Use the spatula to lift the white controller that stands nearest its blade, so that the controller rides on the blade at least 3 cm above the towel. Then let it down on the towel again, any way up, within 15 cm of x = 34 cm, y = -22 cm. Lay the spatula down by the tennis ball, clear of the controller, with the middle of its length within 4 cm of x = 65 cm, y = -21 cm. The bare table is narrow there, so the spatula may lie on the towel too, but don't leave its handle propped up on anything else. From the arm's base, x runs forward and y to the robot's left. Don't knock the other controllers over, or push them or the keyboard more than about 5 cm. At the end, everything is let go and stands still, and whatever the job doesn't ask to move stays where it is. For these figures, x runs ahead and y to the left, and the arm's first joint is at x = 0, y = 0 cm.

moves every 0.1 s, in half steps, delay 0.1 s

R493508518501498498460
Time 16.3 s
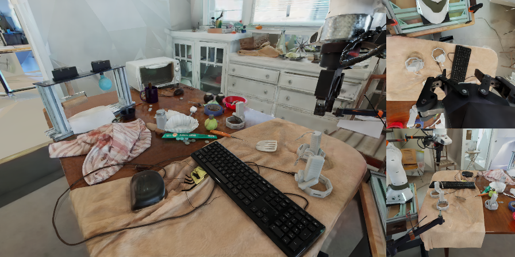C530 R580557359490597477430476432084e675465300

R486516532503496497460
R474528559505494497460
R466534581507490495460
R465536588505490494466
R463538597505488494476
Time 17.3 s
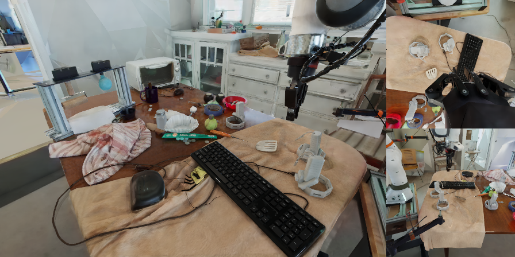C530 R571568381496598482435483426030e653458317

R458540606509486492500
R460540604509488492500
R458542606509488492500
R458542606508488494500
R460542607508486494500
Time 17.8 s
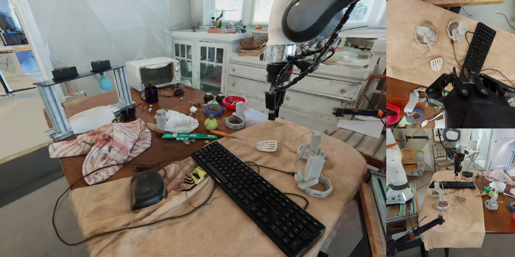C530 R564576396500599486439489422030e638459328

R460542607508486494500
R461542608509486492500
R461544608509488492500
R461546608508488494500
R462550604508488494500
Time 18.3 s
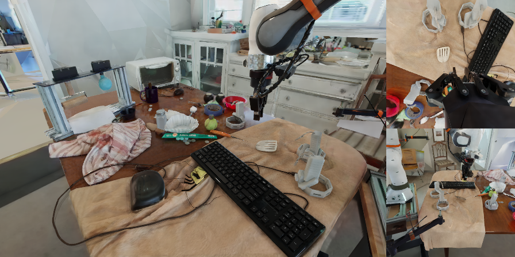C530 R557584411505599490444494418030e624464339

R464554603508488494500
R463558600508488494500
R467564590507490495500
R471566578505492497500
R476560566504494498500
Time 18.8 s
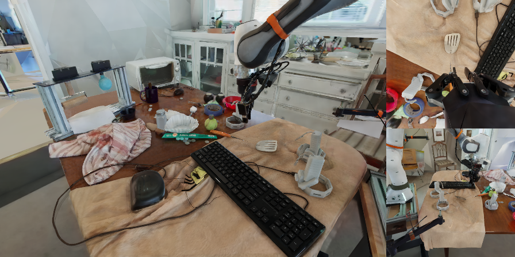C530 R552593424508599492447498415030e613471347

R481552554503494500500
R482536543
R483528536
R484522528
R484518526
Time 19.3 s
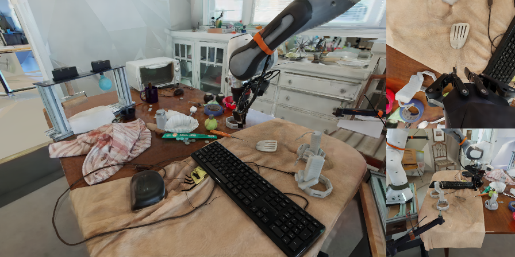C530 R550603430511599494449500414030e606478353

R485518521
R485518521
R485518518
R485518518
R486512517
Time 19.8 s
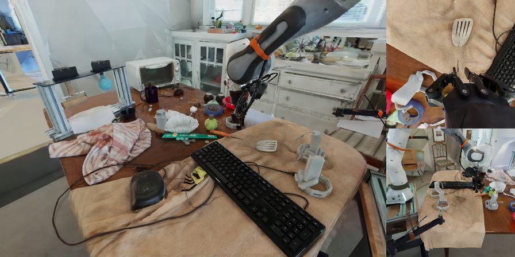C530 R549606432511599494449500414030e604480355

R487506515
R487502513
R488500511
R491500508
R493500505
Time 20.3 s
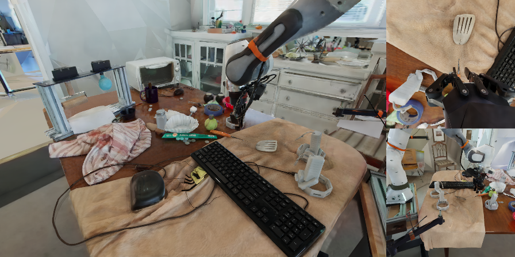C530 R548607433510599494449500414030e603481356

R496500502
hold
hold
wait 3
R501518496501500498490
R502534491501500498490
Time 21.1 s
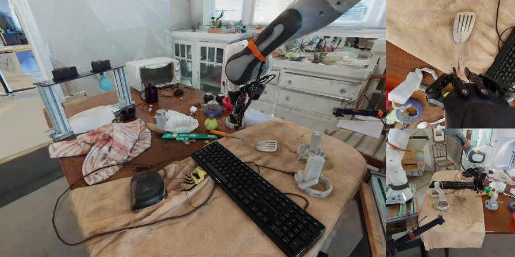C530 R547607434509599494450499414029e603482357

R503552487501500498491
R504558483
R505554481
R504534485
R505524488
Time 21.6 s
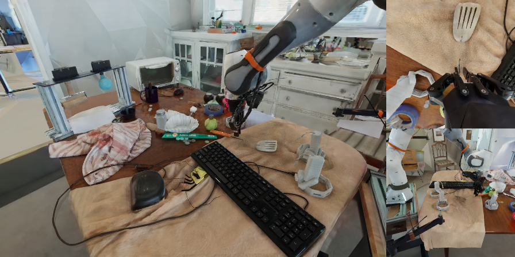C530 R547617433509599494451500413019e601485358

R505518491
R505518491502500501500
R505518491
R506520490
R506520490
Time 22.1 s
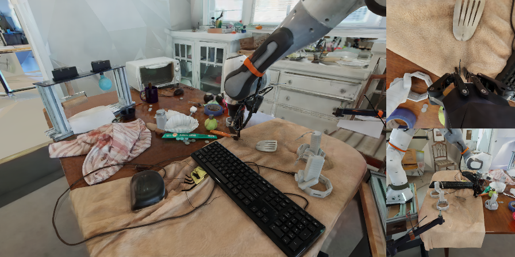C530 R547620432509599495451500413019e600487359

R508520491
R506518490
R506516490500500500481
R505516488498500499481
R506516487498500499484
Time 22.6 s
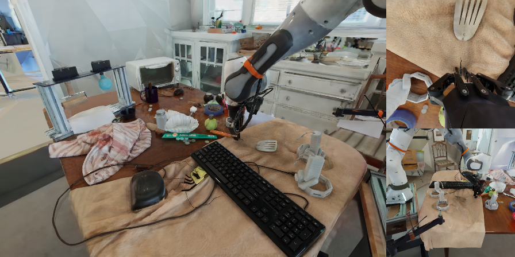C530 R546621432508600495450500413007e599487359

R511516491498500499493
R512516492
R512516492
R511516491
R511514491
R511514491
R511514491
R512514492
R511514491
R511514491
R511514491
R511514491
R511514491
R511514491
R511514491
R511514491
R511514491
R511514491
R511514491
R511514491
R511514491
R514492486502500501496
R518470481503500505496
R534432481510500513496
R547394482513498522496
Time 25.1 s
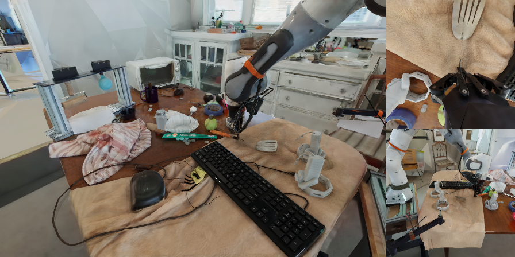C530 R547620432506600497450501413005e602484358

R571368497518502528496
R588352511520504532496
R576382503515504523496
R577408507513504519496
R569430514511506517496
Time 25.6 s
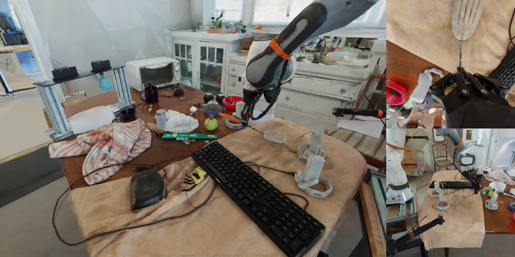C530 R557604437492599507449502414005e614473353

R569442524513506519496
R574450536513508519496
R579454543513510519496
R578456544513510519496
R579464543514512517496
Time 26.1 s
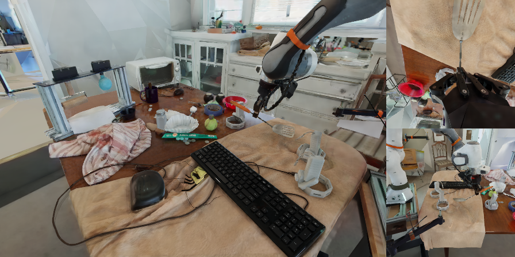C530 R572598446481597517442503418005e623468351

R577472541514512517496
R573478538514512517496
R569492521514512517496
R560502506513512516496
R549508494510510513496
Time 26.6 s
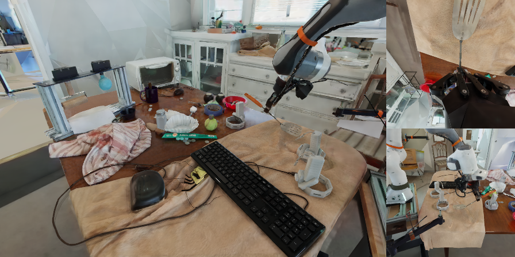C530 R587598454473592527434503425005e627468353

R538506492508508509496
R524500494508504506496
R511498491506502505496
R503498487505500504496
R500498484
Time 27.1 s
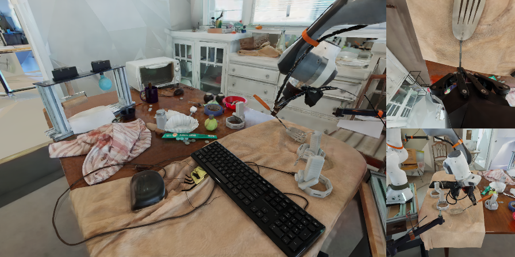C530 R593602453471590531430502428005e630468354

R499496483503500503496
R499496486
R499496486505500504496
R499494486
R499492492
